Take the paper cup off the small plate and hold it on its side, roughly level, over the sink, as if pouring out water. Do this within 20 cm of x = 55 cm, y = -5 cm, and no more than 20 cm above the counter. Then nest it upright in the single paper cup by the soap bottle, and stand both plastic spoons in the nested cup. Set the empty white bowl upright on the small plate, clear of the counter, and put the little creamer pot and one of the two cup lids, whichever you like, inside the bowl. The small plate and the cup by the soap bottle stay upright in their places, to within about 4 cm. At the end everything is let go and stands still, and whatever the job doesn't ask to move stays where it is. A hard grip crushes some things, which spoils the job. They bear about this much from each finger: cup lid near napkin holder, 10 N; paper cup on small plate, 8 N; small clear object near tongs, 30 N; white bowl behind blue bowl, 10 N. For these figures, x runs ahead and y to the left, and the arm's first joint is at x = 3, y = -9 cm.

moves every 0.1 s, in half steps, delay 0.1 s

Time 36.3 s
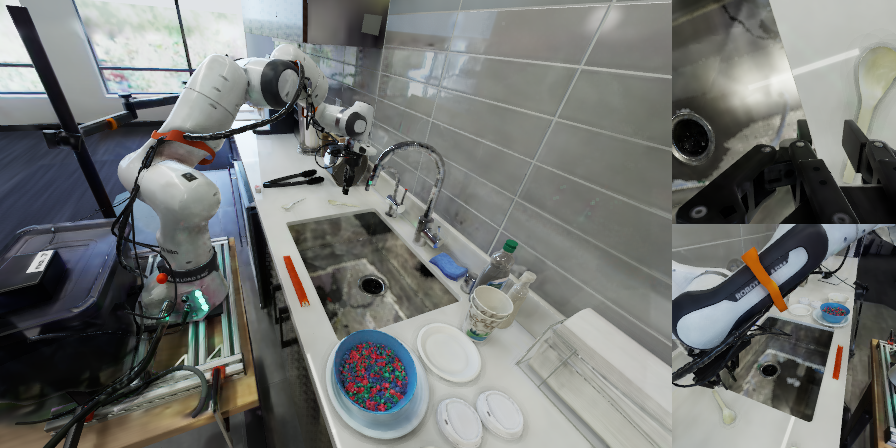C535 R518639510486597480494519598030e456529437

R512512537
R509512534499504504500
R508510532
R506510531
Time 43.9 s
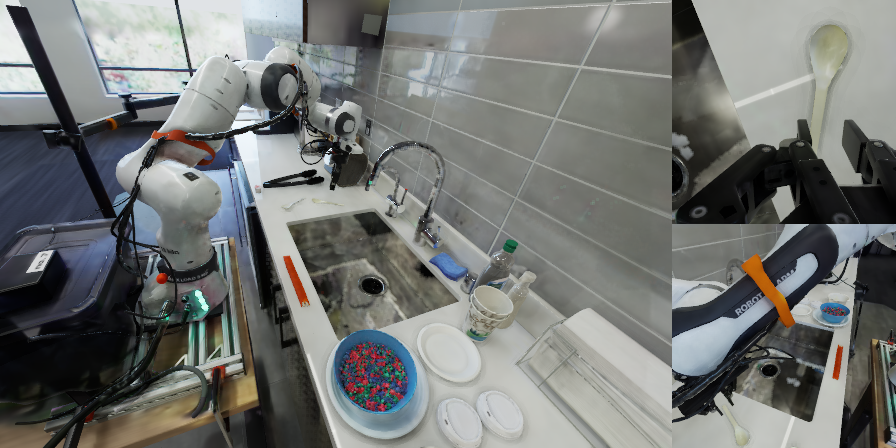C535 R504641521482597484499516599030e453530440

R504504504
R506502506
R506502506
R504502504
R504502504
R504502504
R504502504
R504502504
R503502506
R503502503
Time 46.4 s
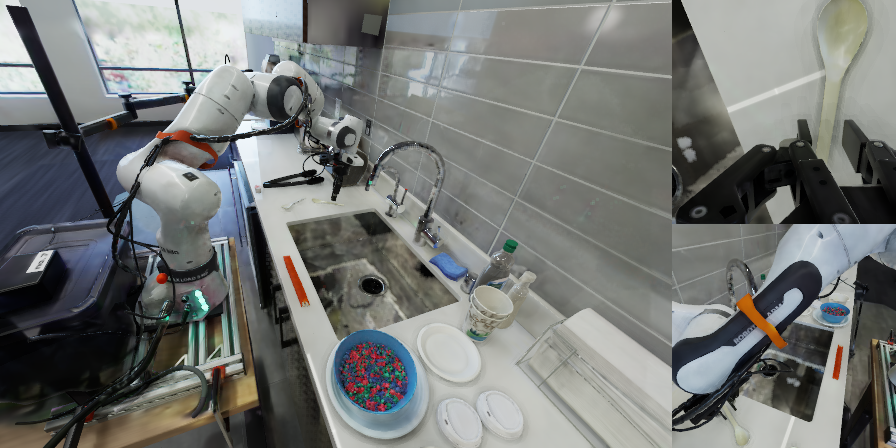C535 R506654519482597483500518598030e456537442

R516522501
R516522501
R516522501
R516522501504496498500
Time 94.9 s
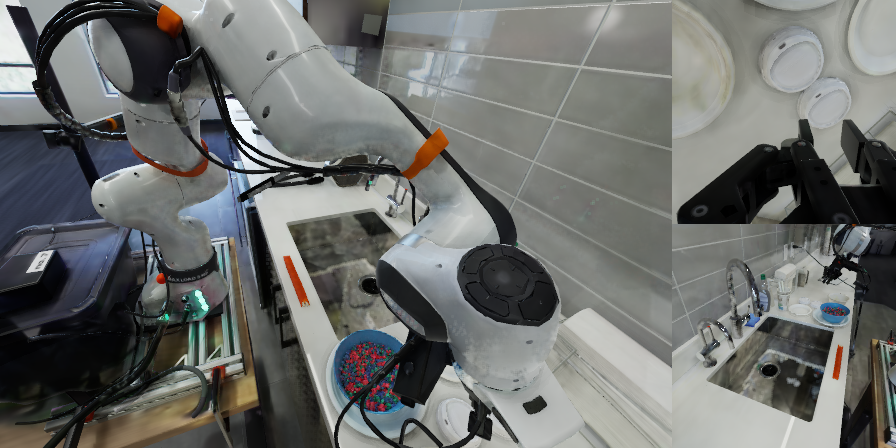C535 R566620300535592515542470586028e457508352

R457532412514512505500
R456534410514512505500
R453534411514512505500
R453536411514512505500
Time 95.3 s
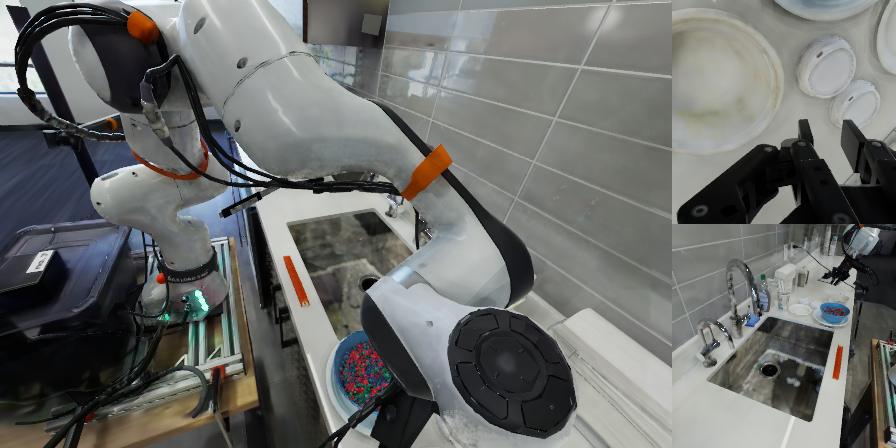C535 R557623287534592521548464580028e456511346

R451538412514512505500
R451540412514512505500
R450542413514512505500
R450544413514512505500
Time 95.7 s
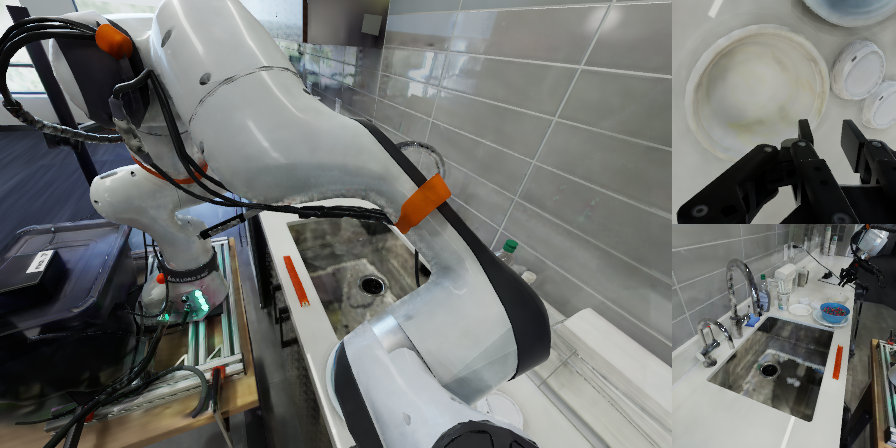C535 R549626277533591525552460576028e455514340

R466538434510508504500
R469538440509508505500
R473536447507508504500
R473536450507508504500
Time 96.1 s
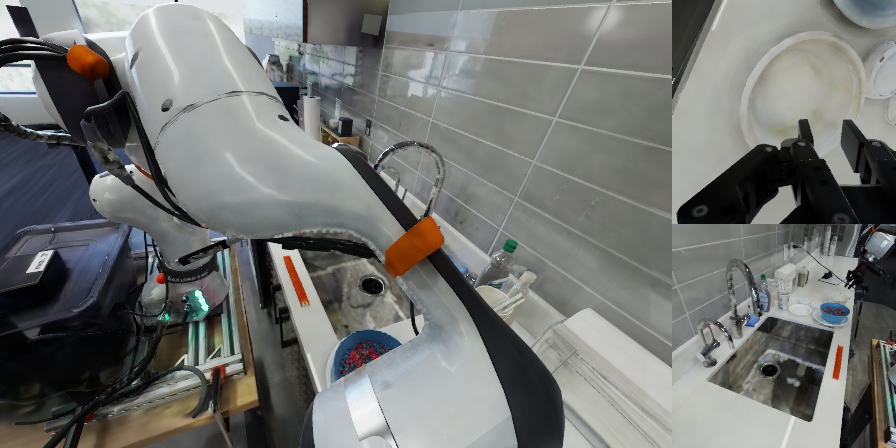C535 R542629268532590529556457571028e455518334

R478532457506506503500
R479530458506506503500
R481528462506506503500
R484528465504506504500
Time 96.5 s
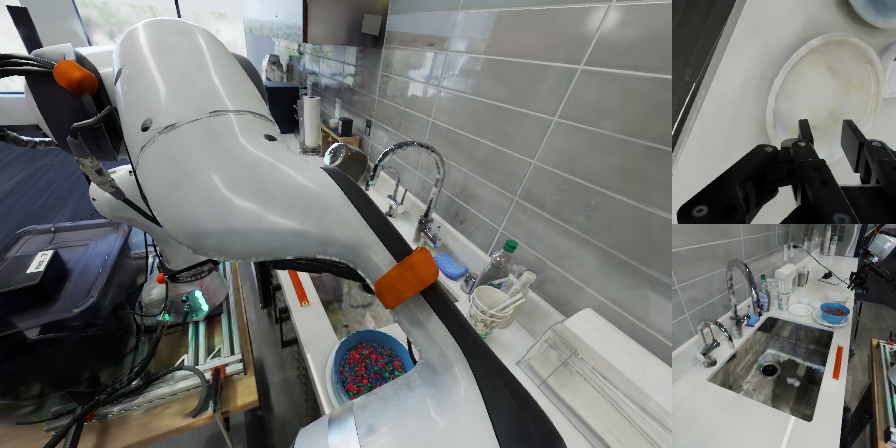C535 R539631264532590531557456569028e454520332

R485528466504506504500
R487528468504506504500
R485526469504506504500
R485526469503506503500
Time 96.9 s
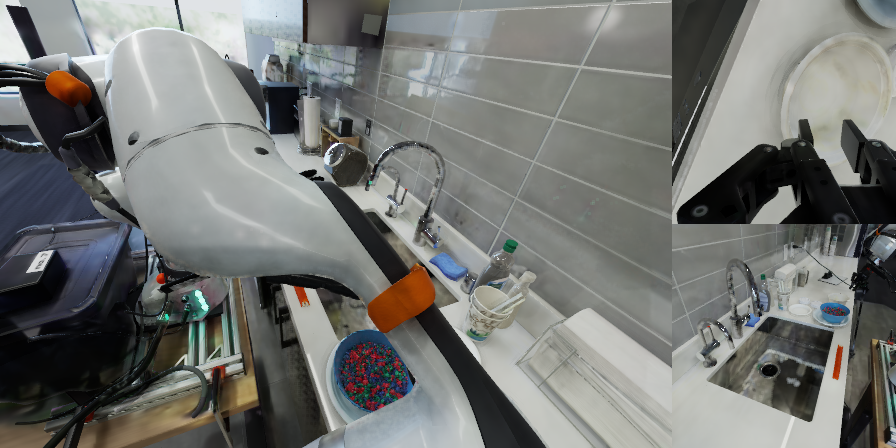C535 R537632262531589533558455568028e454522330

R485526469503506503500
R488524475503506503500
R492522479502504504500
R495520482
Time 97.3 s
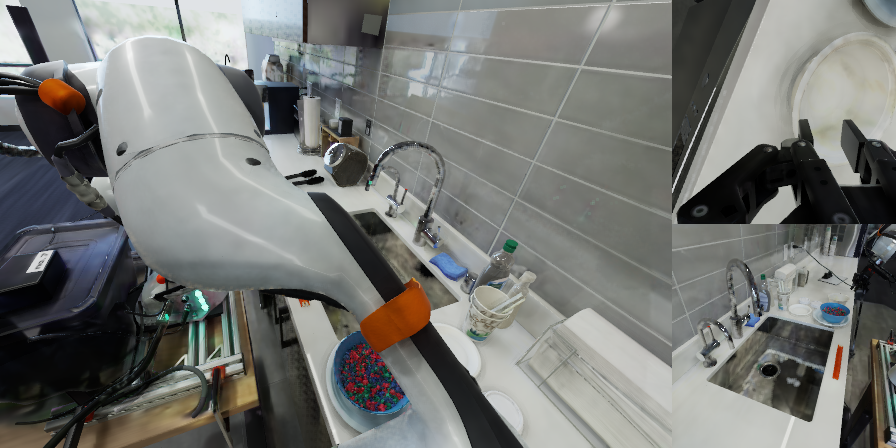C535 R535633260532589534559454566028e454523328

R498520484
R497520486
R495522485
R495520487
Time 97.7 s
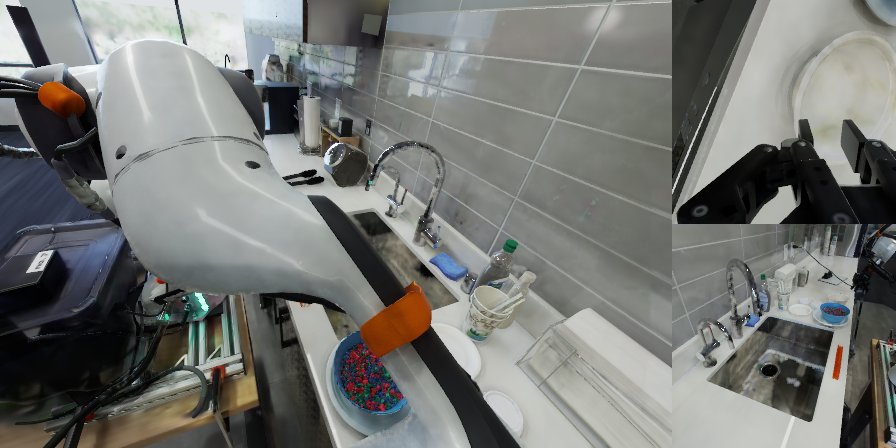C535 R535633259531589534559454566028e454524328

R497516489
R498508493
hold
hold
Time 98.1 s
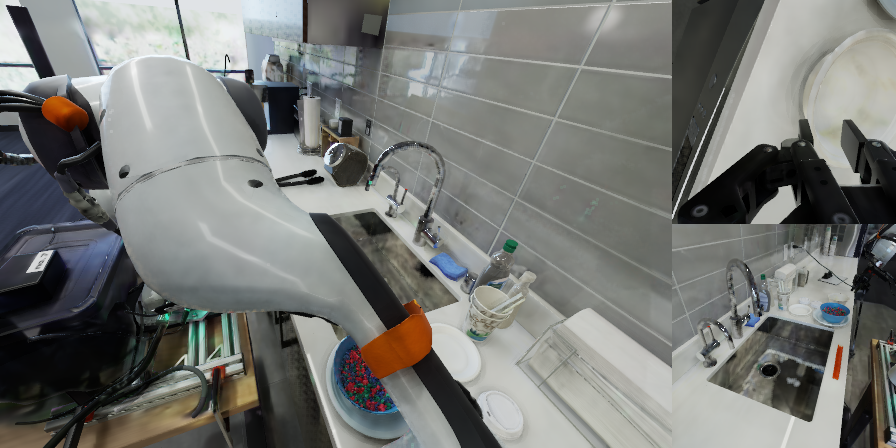C535 R535636258531589534560454565028e455525327

R499496501
R497496503
R497498503
R496498504
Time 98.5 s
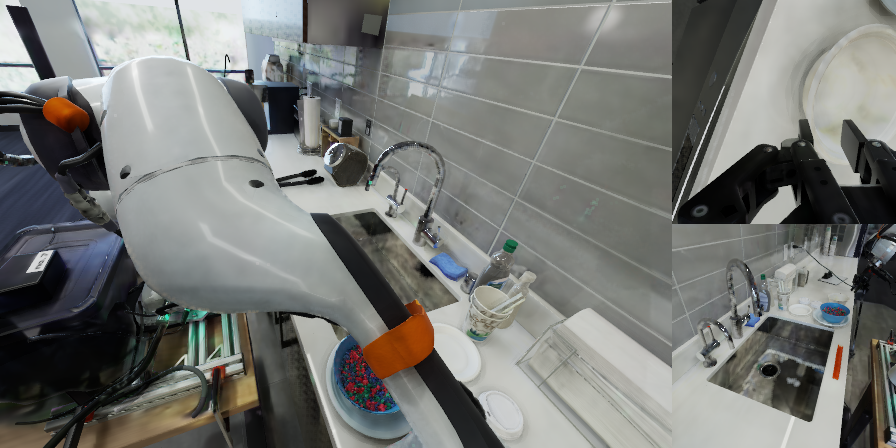C535 R535636258531589534561454565028e455526327

R497498503
R497498503
R496498502
R496498502
R497496503
R497496503
R497496503
R497498503
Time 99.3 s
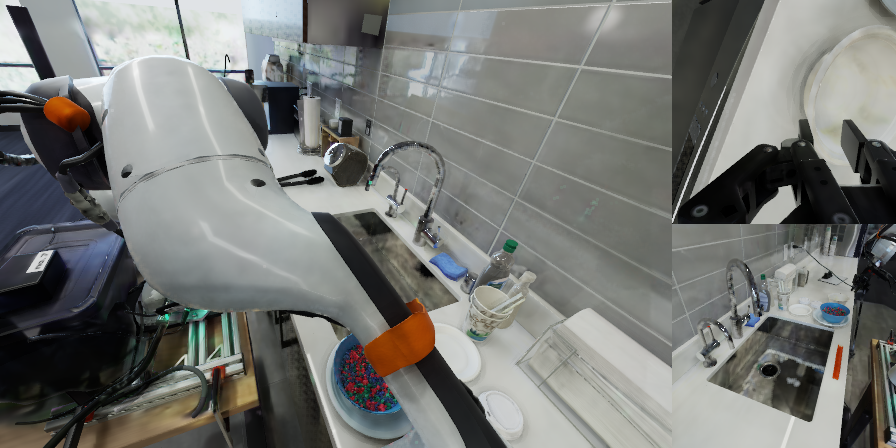C535 R535635257530589533561455565028e455526327

R497500503
R497500503
R496502504
R502516507
R507530510
R517550514
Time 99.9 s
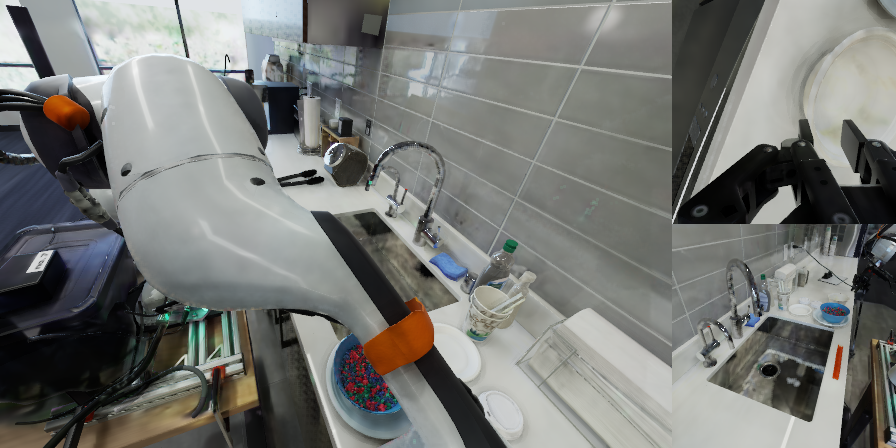C535 R535636258530589534561455565028e455525327

R524564515
R526558508
R528560505
R530556504498502496500
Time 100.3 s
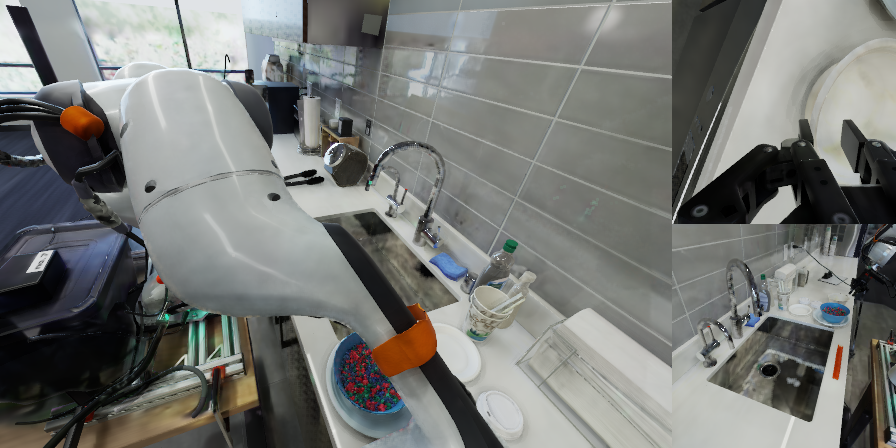C535 R536643262528590534561456566028e457527327

R530552501498502493500
R528542499498504493500
R528538499500504492500
R528534499500502492500
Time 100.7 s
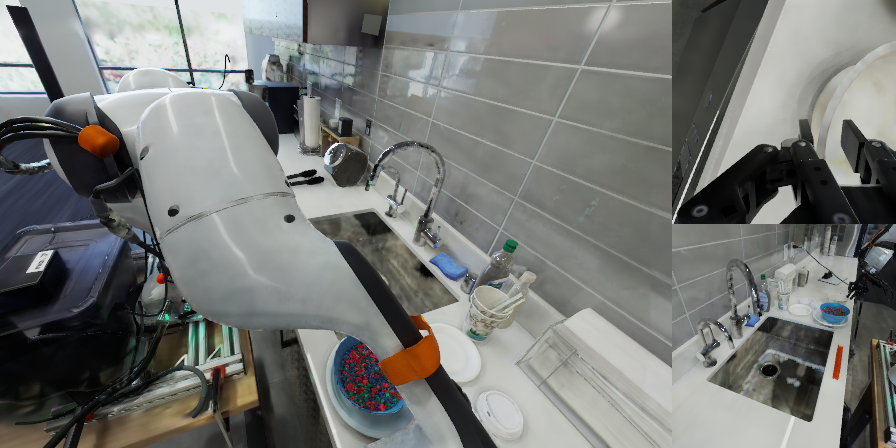C535 R537647263527590534562457566028e459529326

R528532499500502492500
R530532498500502492500
R530532498500502492500
R528532497500502492500
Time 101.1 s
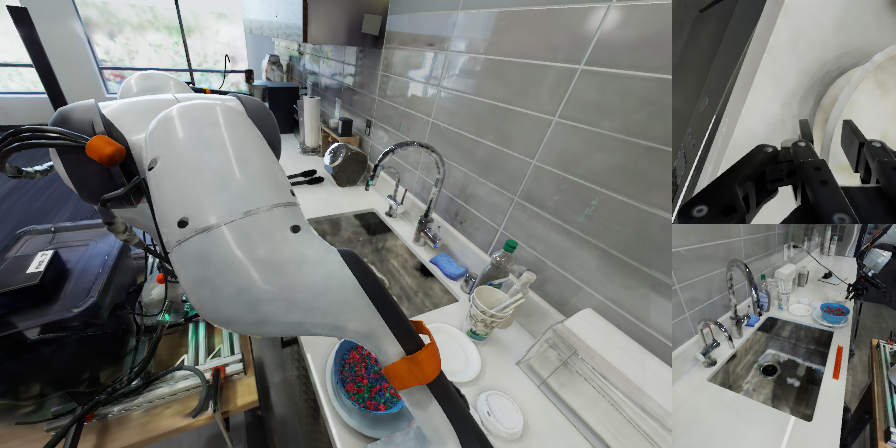C535 R537650264527590534562456565028e459530326

R528530497498502493500
R527524495498502493500
R525518494500502492500
R524514492500502492500
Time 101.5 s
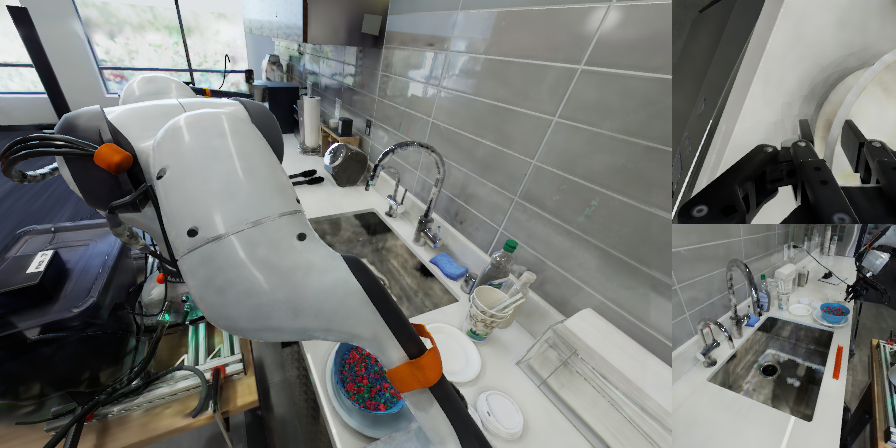C535 R538653265527590534562457566028e460531326

R522514488500502492500
R522514488500502492500
R522514488500502492500
R520512491498502493500
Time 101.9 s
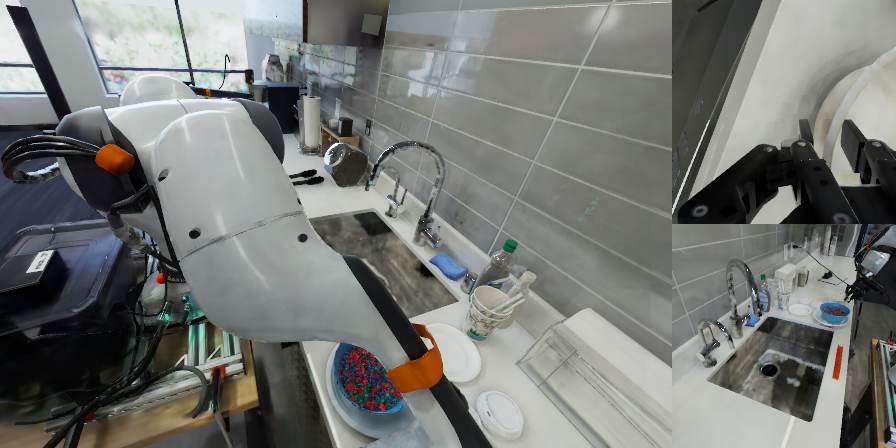C535 R539653265528590534562456565028e460532326

R515510490500500494500
R511504491
R507500493
R501498496
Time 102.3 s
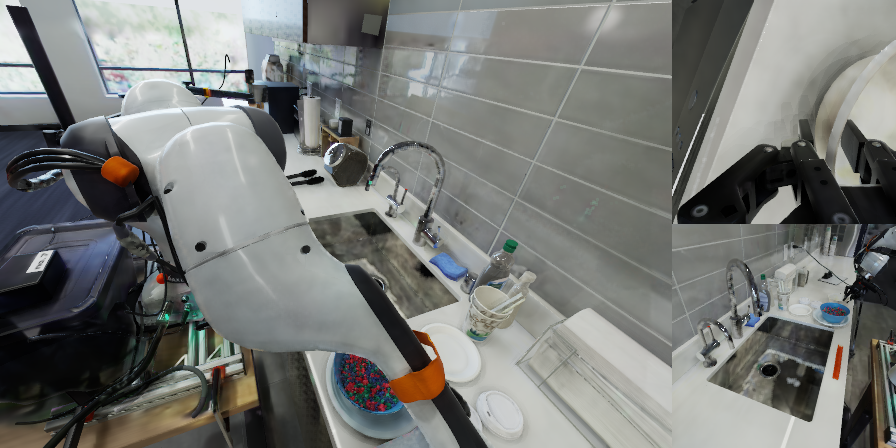C535 R541655264530589533561455565028e461533325

R499496499
R497496503
R497496506
R497498506
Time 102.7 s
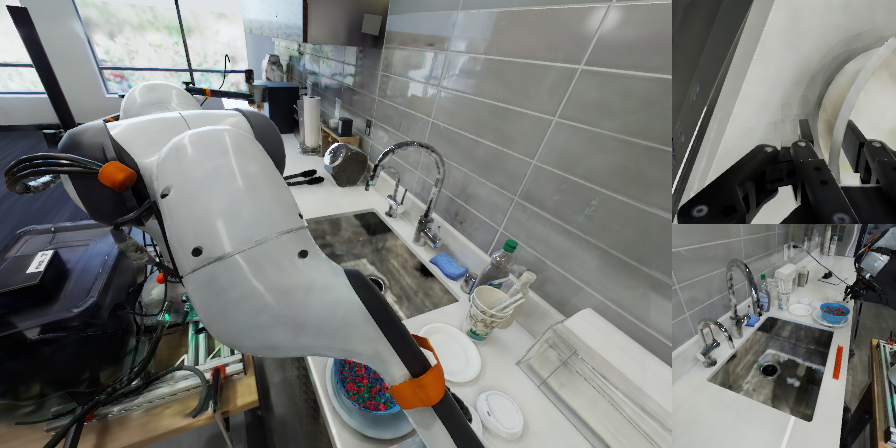C535 R541655263531589533561455565028e461534325

R497498506
R497498506
R496498504
R497498503
R497498503
hold
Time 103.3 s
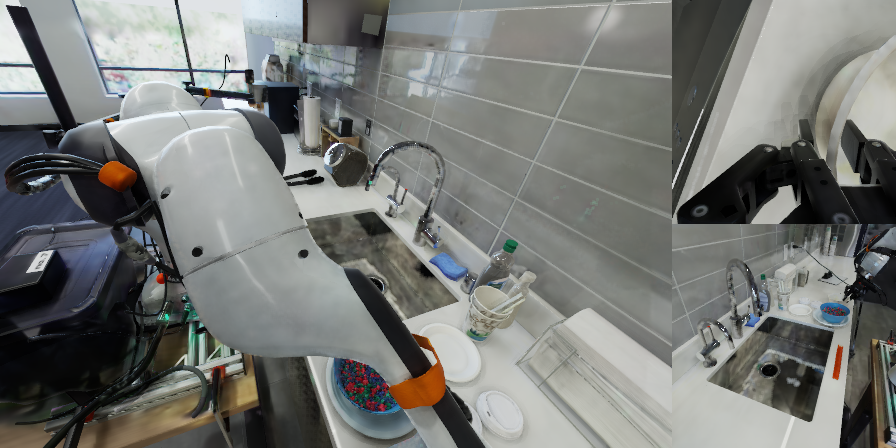C535 R541655264531589534561454565028e461534325

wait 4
R497498500500500500483
R497498500500500500483
R497498500506500494486
R499498501511500488495
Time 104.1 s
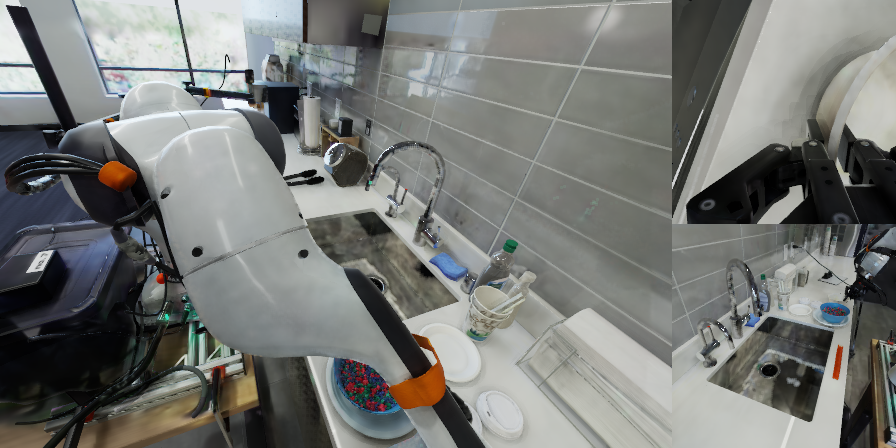C535 R541655264531589534561454565014e460534324

R500496500515500484500
R501498499518500481500
R504502496518500481500
R510504493518500481500
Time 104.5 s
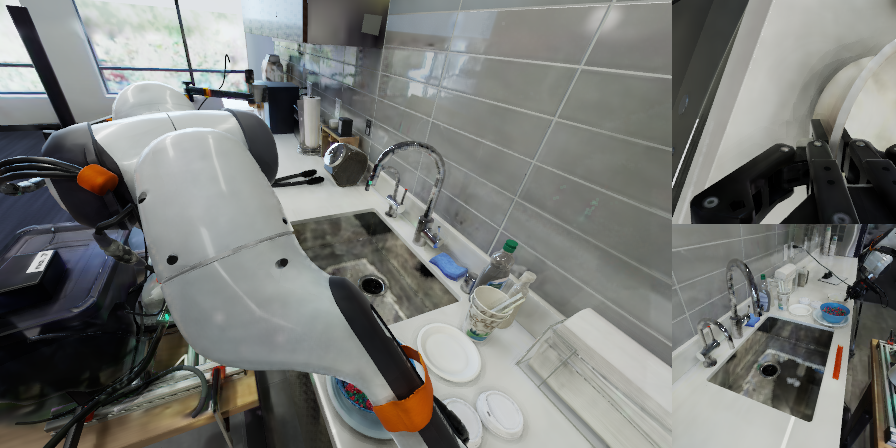C535 R540653265536584540558446561011e458534322

R515504493514500483500
R517500491512500484500
R518478493508500489500
R517456494505500491500
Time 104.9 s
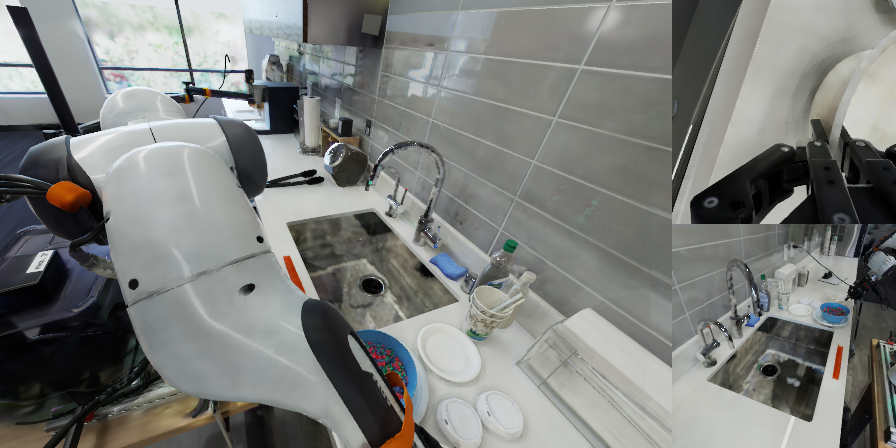C535 R539652265541579546554438557011e456536320

R515430493503502494500
R513412495
R508428497
R504452498
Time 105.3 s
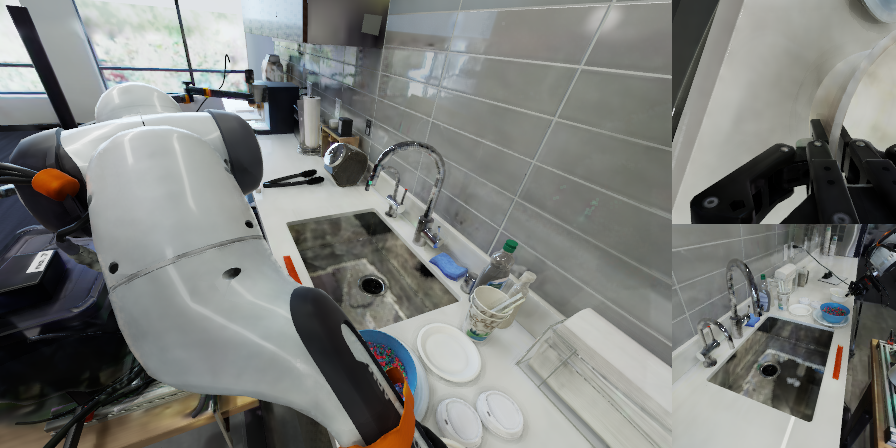C535 R541642264544577547551436557011e454533320

R501480501
R497500503
R496506504
R497506503
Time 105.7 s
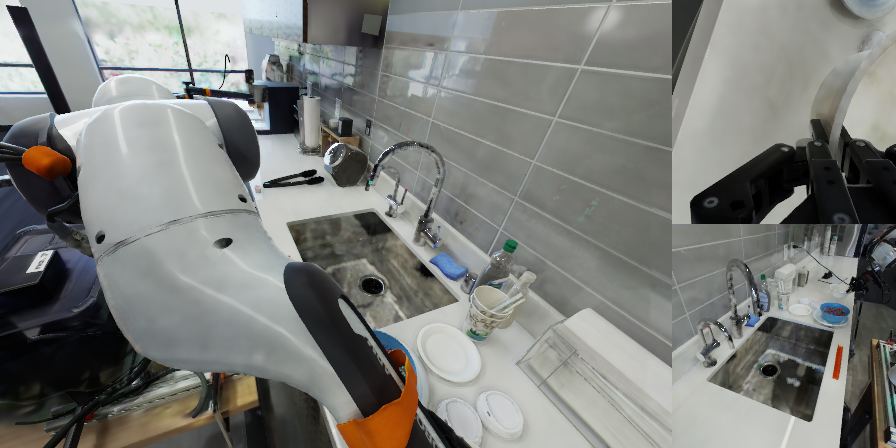C535 R542639264544577547551436557011e454531321

hold
hold
R504498498
R504498498
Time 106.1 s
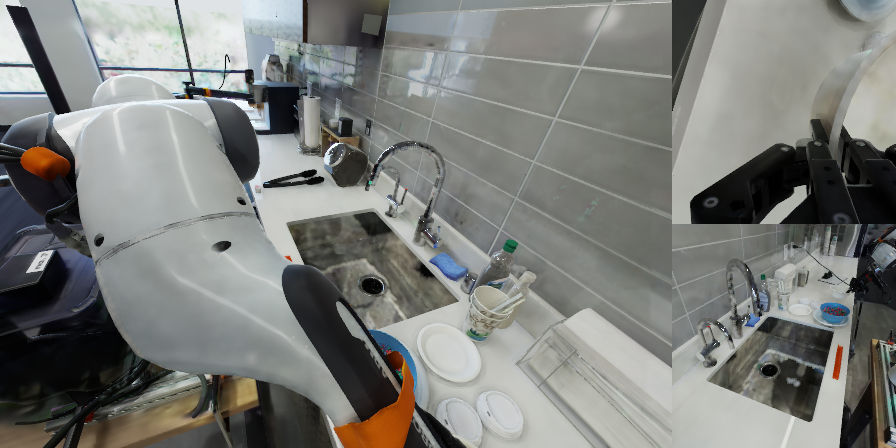C535 R541639265544576547552435556011e453531321

R503498497
hold
hold
hold
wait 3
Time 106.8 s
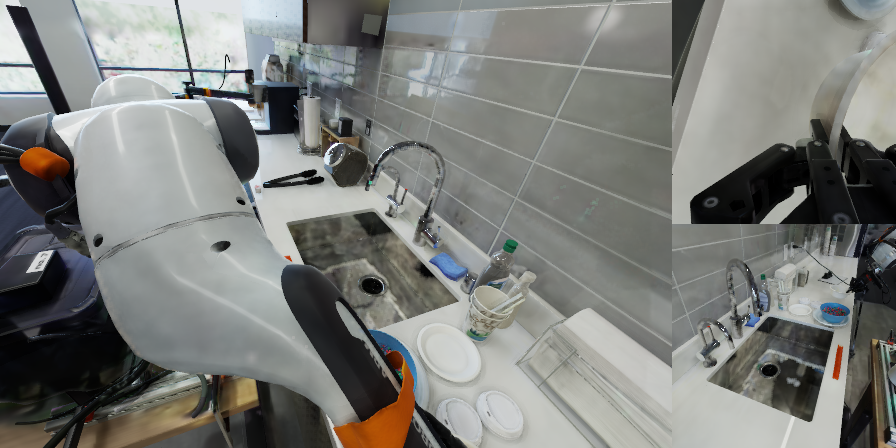C535 R541639265544576547552435555011e453531321

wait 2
R513498518500496500500
R526496533
R539494554499492501500
R548494568499490501500
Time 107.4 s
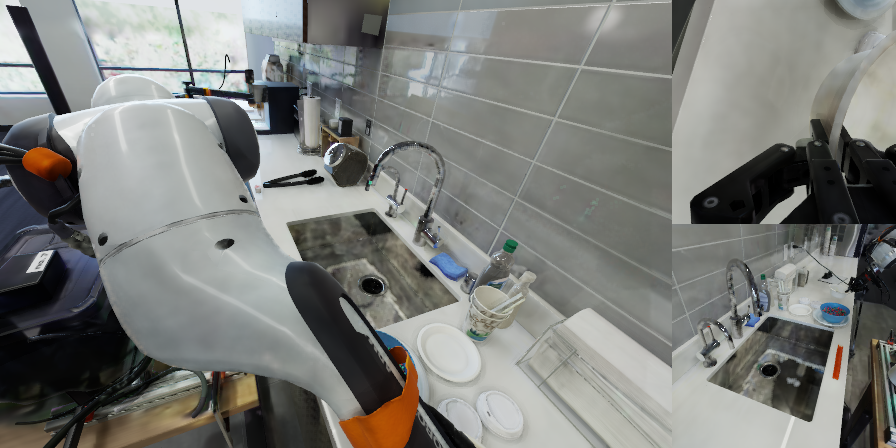C535 R544638266544576548551435556011e454531322

R553494578497490503500
R550494581497490503500
R547494581499490504500
R543494580499490504500
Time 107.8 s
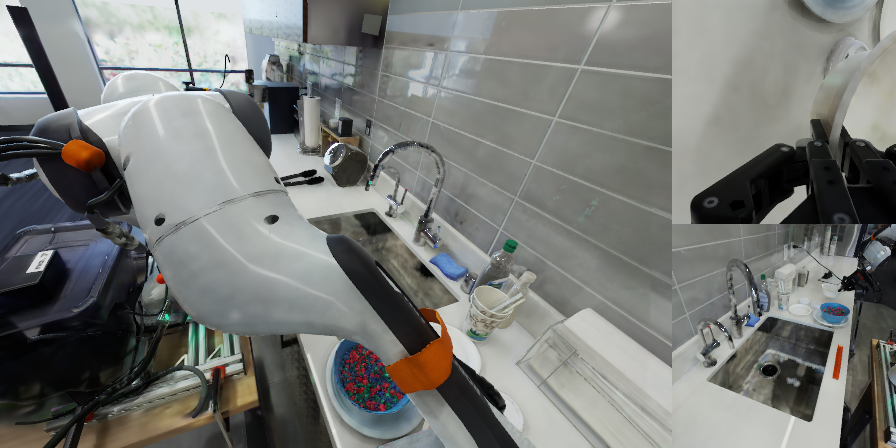C535 R554637278542576550547435559011e458529325

R539496578499490504500
R534500580496490504500
R529502583496490504500
R525504587496488504500
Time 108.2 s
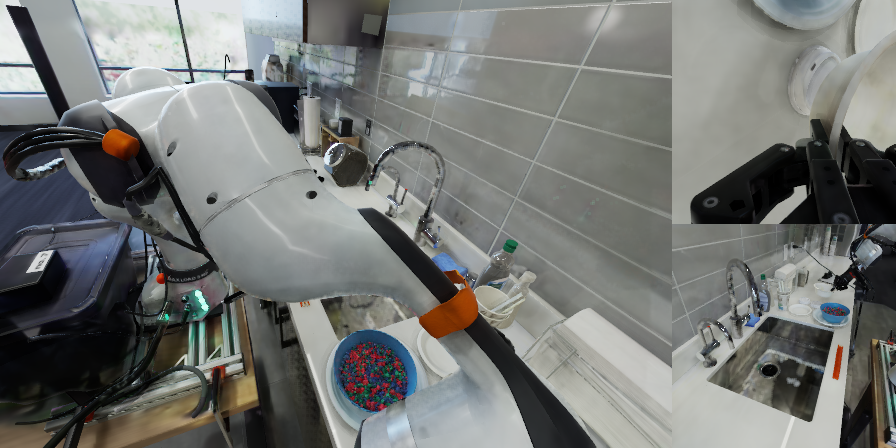C535 R561636288539576552545435561011e460528329

R518508589497488503500
R513510590497488503500
R505514590496490504500
R501514592496490504500
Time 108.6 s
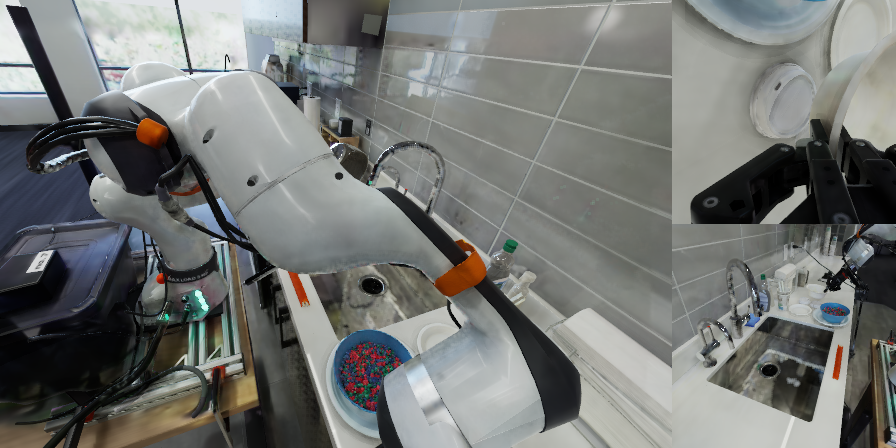C535 R566637303536576554541435564011e463525333

R494516594497490503500
R492516595497488503500
R489516595499488501500
R489516592497488500500
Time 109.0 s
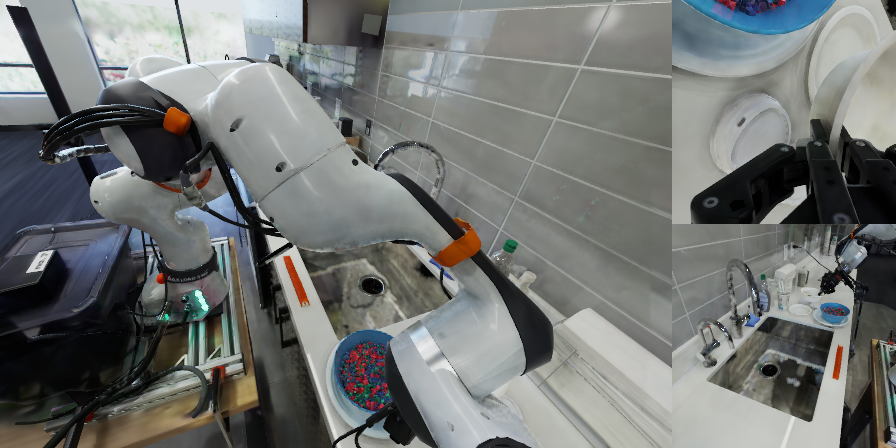C535 R567639315532577555539436566011e464523337

R495524586494490500500
R500530575493490502500
R500528555493492502500
R505532535493494502500
